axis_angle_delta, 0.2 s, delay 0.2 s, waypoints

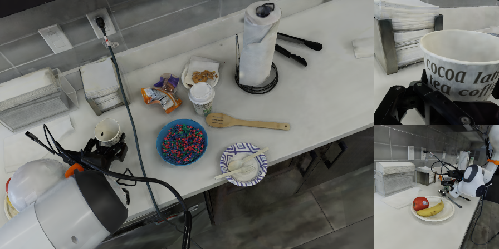R 643 118 62, 90 -40 -16, -41 -91 1, 75. Camera 95 -143 954, 50 0 -87, -21 -97 -12

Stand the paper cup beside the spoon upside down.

position: 0.1 0.1 4.2; rotation: 0.54 -0.81 0.24 0.6; gripper: 7.4
